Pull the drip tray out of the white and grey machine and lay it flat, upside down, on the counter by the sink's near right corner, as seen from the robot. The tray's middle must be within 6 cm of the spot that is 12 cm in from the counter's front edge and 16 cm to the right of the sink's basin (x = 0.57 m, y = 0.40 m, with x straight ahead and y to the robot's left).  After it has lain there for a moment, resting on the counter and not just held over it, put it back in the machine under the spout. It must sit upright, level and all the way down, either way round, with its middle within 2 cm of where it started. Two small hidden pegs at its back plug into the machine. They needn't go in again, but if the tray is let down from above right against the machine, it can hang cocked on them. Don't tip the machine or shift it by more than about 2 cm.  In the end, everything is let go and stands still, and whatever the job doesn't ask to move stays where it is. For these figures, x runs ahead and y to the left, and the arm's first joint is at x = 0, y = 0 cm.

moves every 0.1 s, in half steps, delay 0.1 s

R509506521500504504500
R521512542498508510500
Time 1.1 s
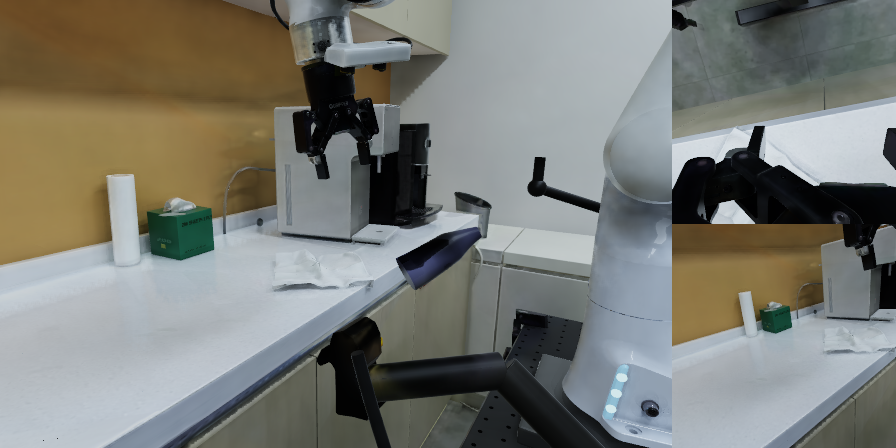C513 R500521414519598507427519435087e596427365

R531520565498512516500
R540524583497516520500
R543520580498514523500
R544520578497514525500
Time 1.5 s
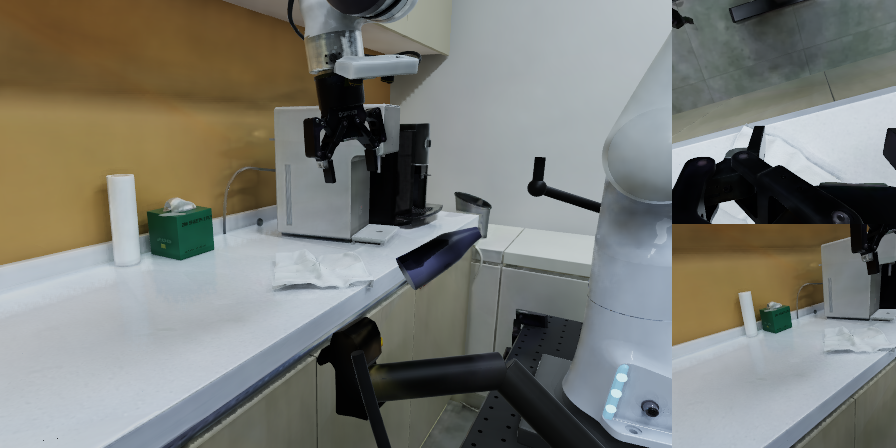C513 R504524423514599505422514440087e598427366

R542518575497514525500
R544520578499516525500
R533514559499512521500
R533514561499512521500
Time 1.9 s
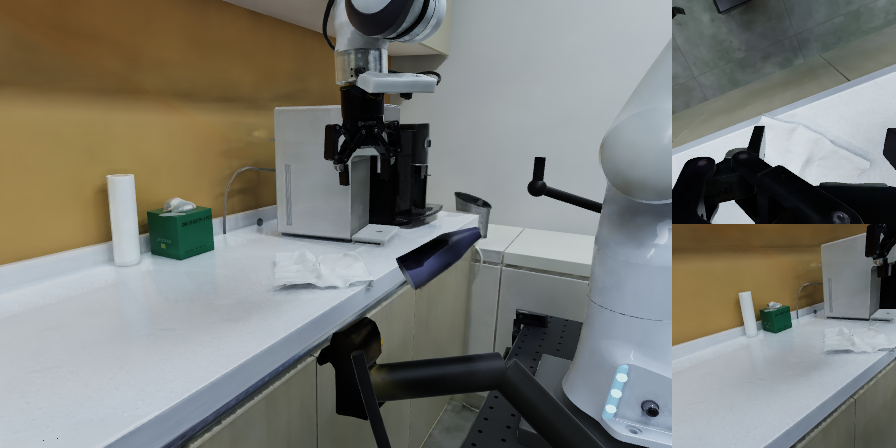C513 R510528435505600502416506446087e600427366

R532516563498512523500
R536518575499514525500
R533514561499510521500
R531516565499512521500
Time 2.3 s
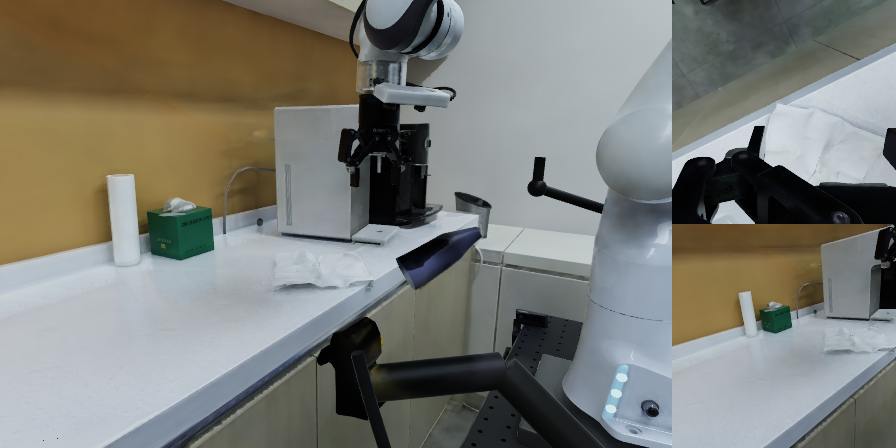C513 R515531445496600501412497453087e601427367

R530516569498512523500
R530520579499514525500
R526520567499512519500
R527522572499512519500
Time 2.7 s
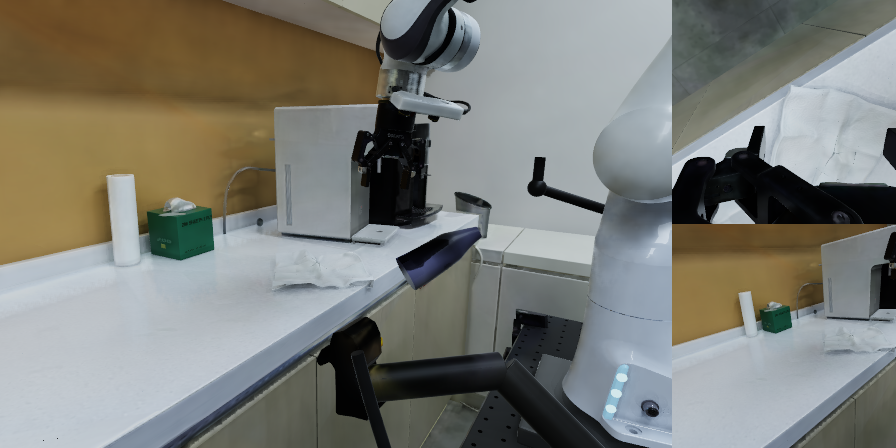C513 R521533455486599501409488459087e602427368

R525524576499514519500
R530526586498514523500
R526522574499512519500
R528520579500512517500
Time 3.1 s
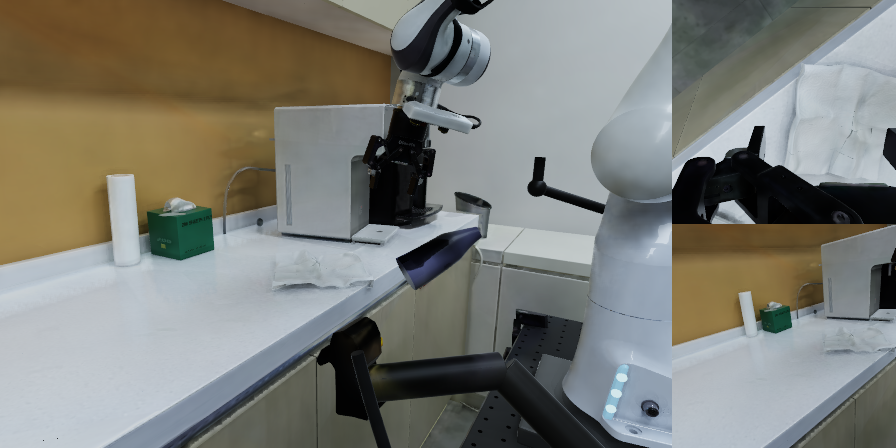C513 R525537465477597500408479466087e600427372

R524518584499514519500
R527518595501516522500
R522516585500512517500
R523518587501512515500
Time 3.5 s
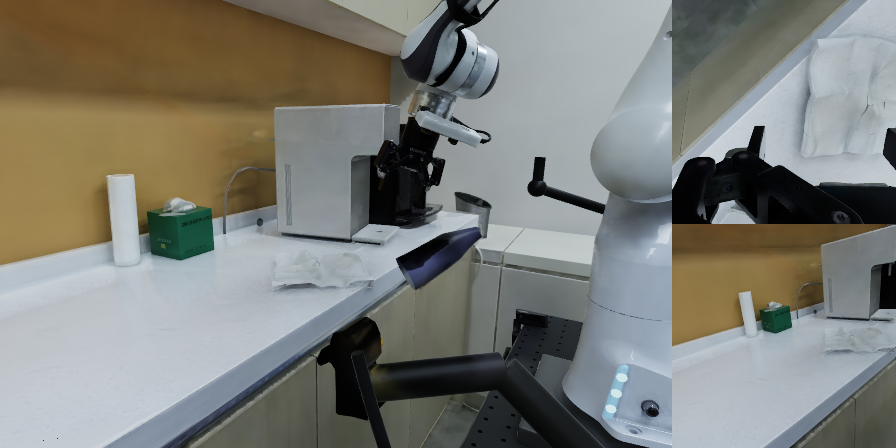C513 R530540474468595501408469474087e598427378

R521518593500514517500
R524520603501516520500
R522518589503512516500
R523520592503512516500
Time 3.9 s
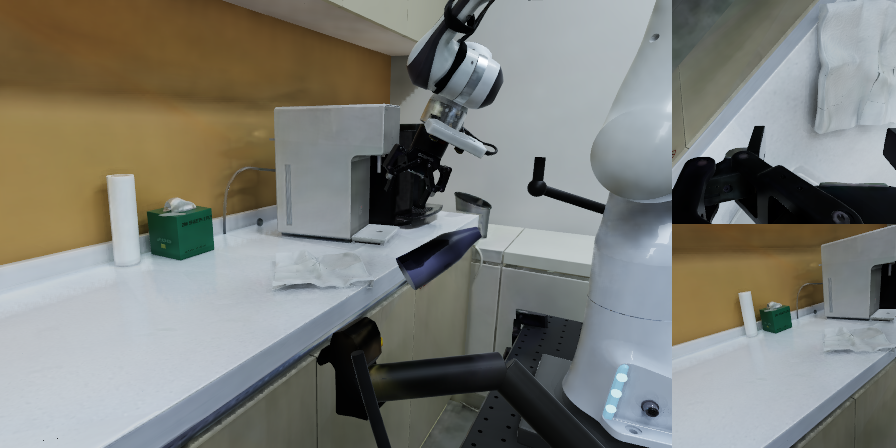C513 R534543485459591502410461482087e594427384

R524520596500514517500
R526522603499516519500
R523518587499512515500
R524518590498510516500
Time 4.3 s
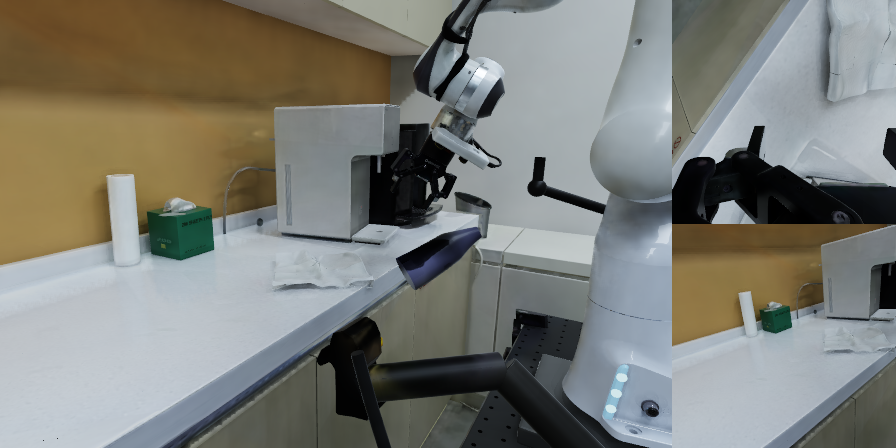C513 R538546496452588506412453490087e589428392

R523518594499512519500
R526518602499514521500
R523516587500510517500
R524518590499510519500
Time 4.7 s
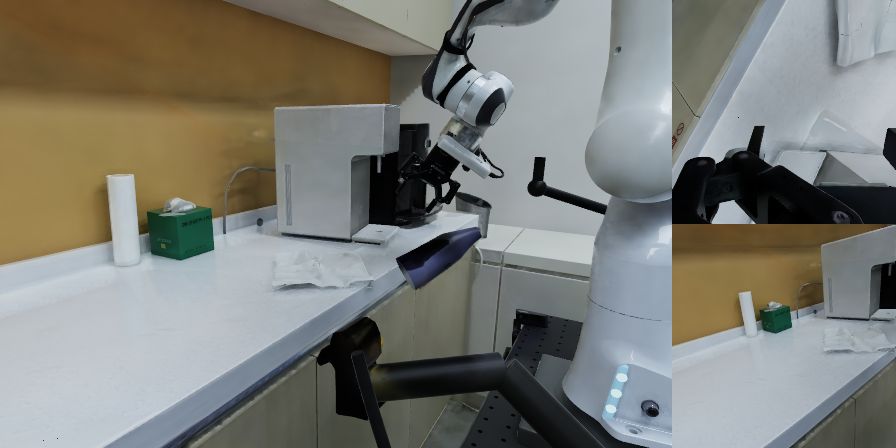C513 R542549507445583509416445497087e583431401

R520518595499512521500
R523520605498514523500
R520518589500510517500
R521520593499512519500
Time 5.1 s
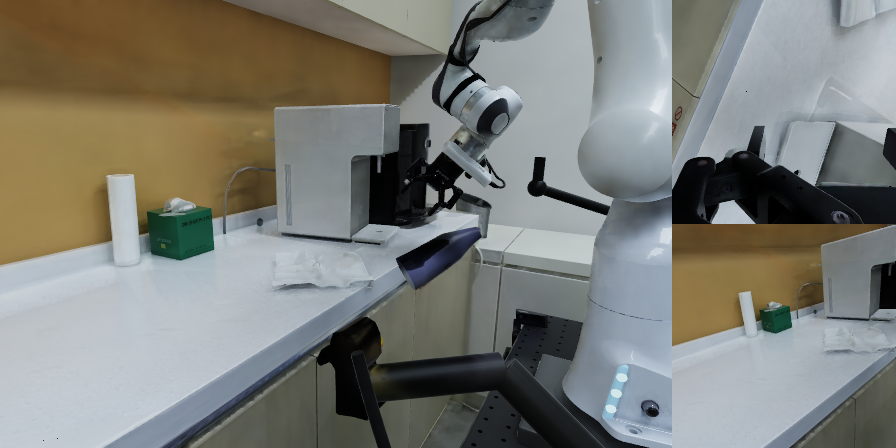C513 R546551518438578513422437504087e579436410

R520520597499514521500
R519518603500514523500
R518516590501512520500
R514516584500510517500
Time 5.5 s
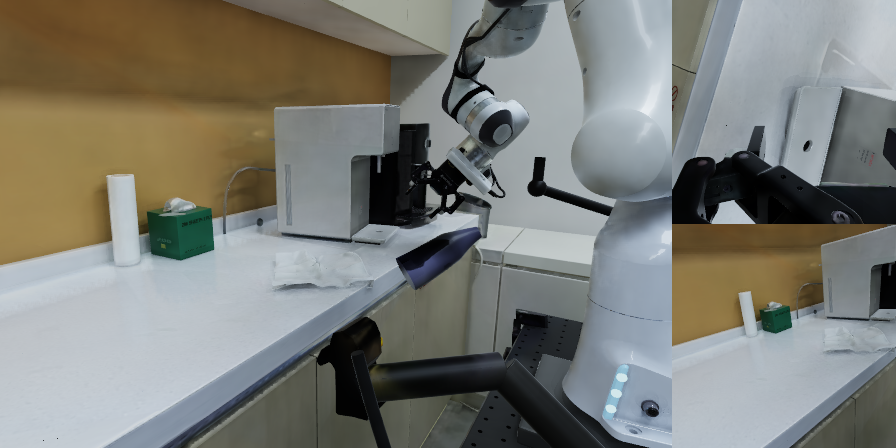C513 R550554529433572517429431512087e577442419

R509512574500508517500
R505508568501508515500
R505506562501506515500
R503504555501506513500
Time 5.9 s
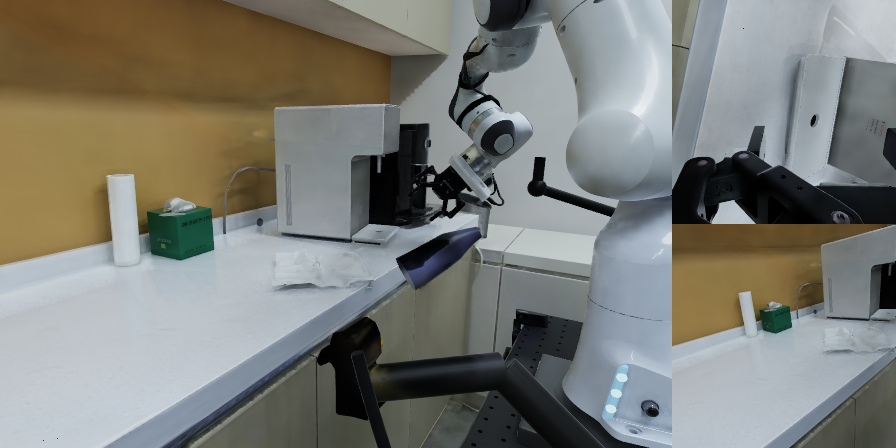C513 R552557537429568520434426516087e577447426

R502500548502504511500
R501498543501504509500
R501496539501504509500
R501496537500504511500
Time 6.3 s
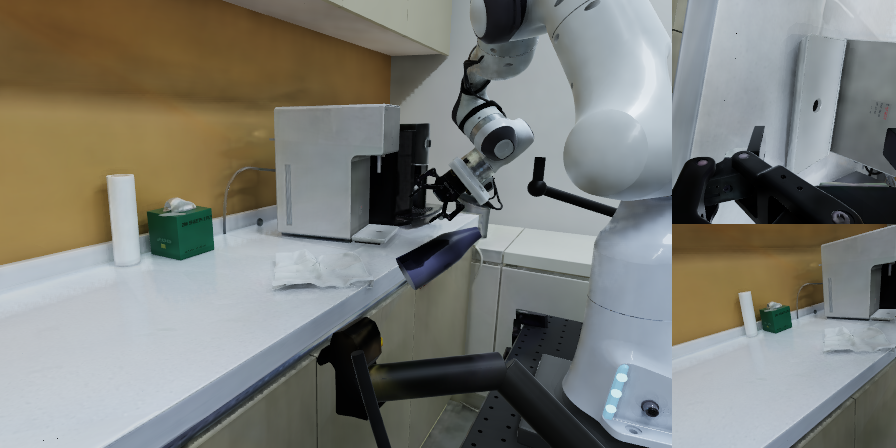C513 R553559542428565522437424517087e578451430

R501496537500504511500
R502496530499504508500
R499494525499504508500
R497492520500502506500
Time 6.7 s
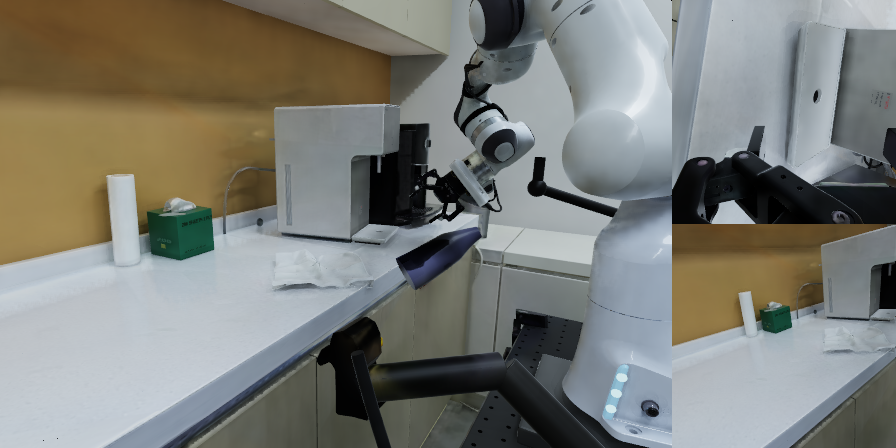C513 R554559544426564523439423518087e578452432

R496490518500502506500
R496490518500502506500
R496490516500502506500
R497494514
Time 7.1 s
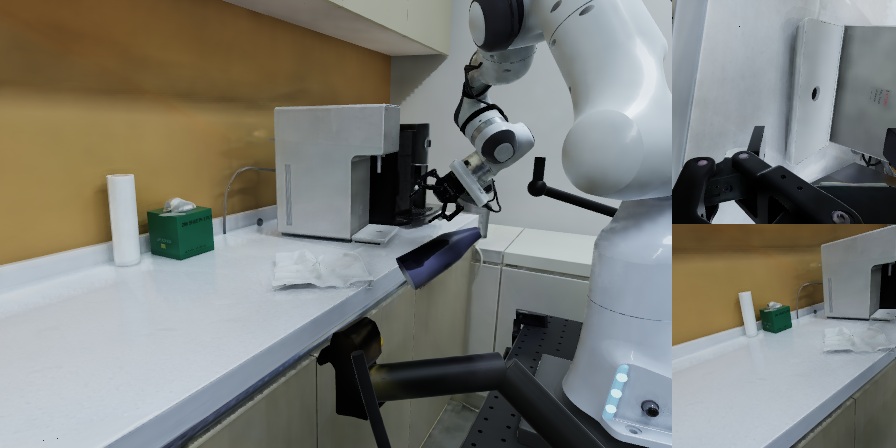C513 R554559545426563523440422518087e578453433

R499496508
R499500504
R499500502
hold
